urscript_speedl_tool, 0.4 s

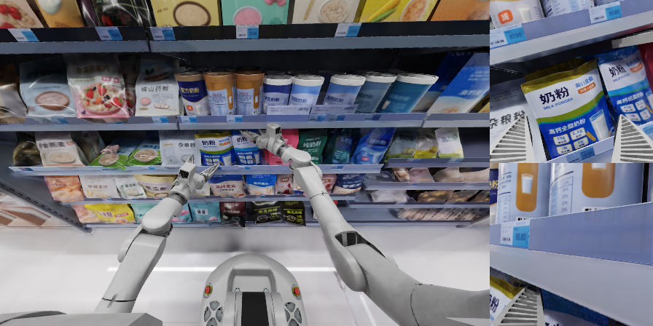R 15 347 681, -60 -7 80, 80 -4 60, 93. L -198 433 504, 17 13 98, 95 25 -19, 119. Base. Camera 618, -1 67 75, 100 1 0

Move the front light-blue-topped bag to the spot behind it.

speedl(in_tool([-0.006, 0.015, 0.014, 0.00, 0.02, 0.00]), a=5) # right
rq_move(56) # right
speedl(in_tool([0.000, 0.000, 0.000, 0.00, 0.00, 0.00]), a=5) # left
rq_move(3) # left
set_base([0.000, 0.000, 0.000])
